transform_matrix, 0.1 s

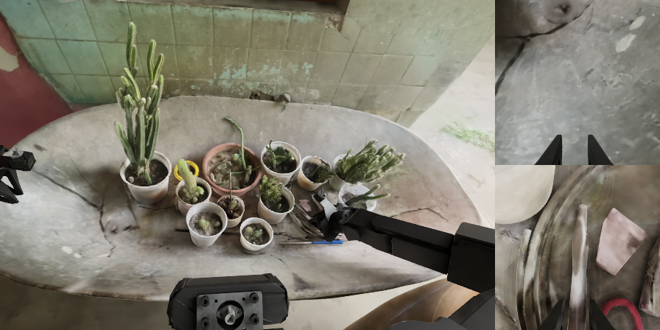R 406 -293 21, 51 34 -79, 62 -79 5, 17. L 368 416 251, 0 -18 -98, -100 -2 0, 17. Camera 46 8 720, 64 -12 -76, -9 -99 8
right matrix: 0.603 0.615 0.508 0.406 0.514 -0.786 0.342 -0.293 0.610 0.054 -0.791 0.021; gripper: 0.017
left matrix: 0.022 -1.000 0.005 0.368 -0.983 -0.022 -0.182 0.416 0.182 -0.001 -0.983 0.251; gripper: 0.017

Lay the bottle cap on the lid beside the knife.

right matrix: 0.614 0.598 0.514 0.387 0.502 -0.799 0.331 -0.305 0.609 0.055 -0.791 0.052; gripper: 0.016
left matrix: 0.021 -1.000 0.003 0.368 -0.983 -0.021 -0.182 0.416 0.182 0.001 -0.983 0.251; gripper: 0.018
